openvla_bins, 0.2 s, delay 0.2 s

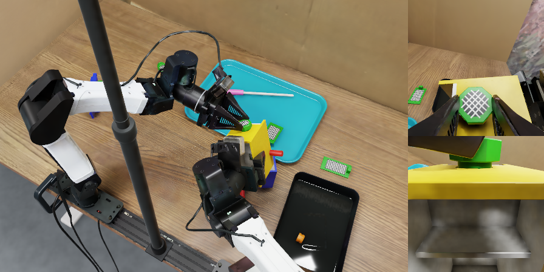R 106 46 982, 44 -55 71, 86 5 -50, 70. L 86 -34 954, 86 47 -19, -46 58 -67, 31. Camera 1067, -1 -56 -83

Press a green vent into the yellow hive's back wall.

128 128 128 128 128 128 81 128 131 130 128 128 128 0
